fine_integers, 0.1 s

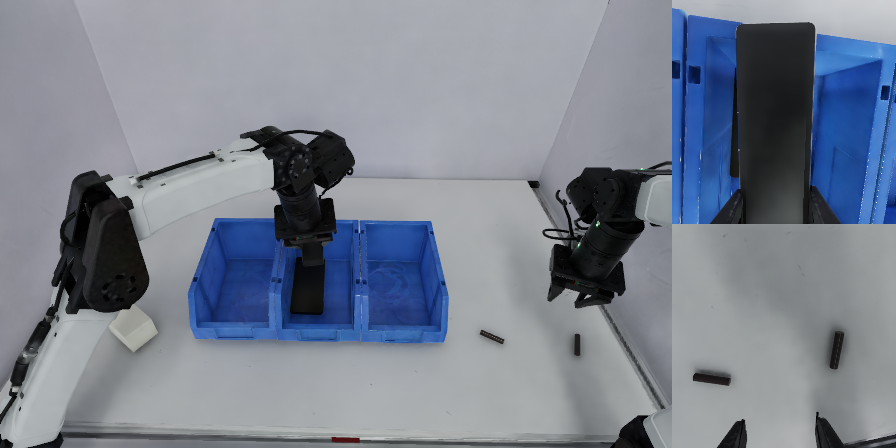R 275 -394 117, 7 1 -100, -36 -93 -3, 41. L 374 46 150, 32 -8 -94, 9 -99 12, 38. Camera -179 -6 675, 76 1 -66, 2 -100 0
27540,-39450,11710,-30672,5660,-1080,4140,37366,4605,15032,29948,1603,4902,3798

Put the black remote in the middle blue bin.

26930,-41678,9015,-30675,5837,-285,4126,36932,2338,15905,29575,604,5053,2762
